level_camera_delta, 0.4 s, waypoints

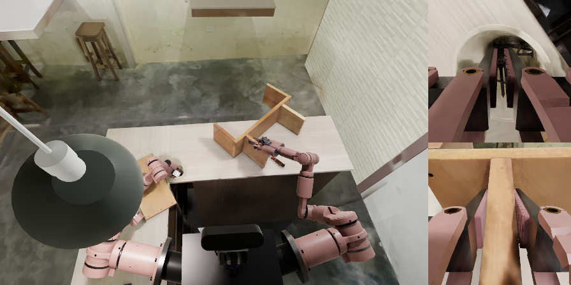R 206 1096 718, -60 50 63, 73 1 68, 19. L -219 1217 577, 21 94 27, -55 34 -76, 6. Camera 1260, -1 84 54, 100 1 0

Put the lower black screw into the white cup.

R500500500501499500495 L501503500501500500496
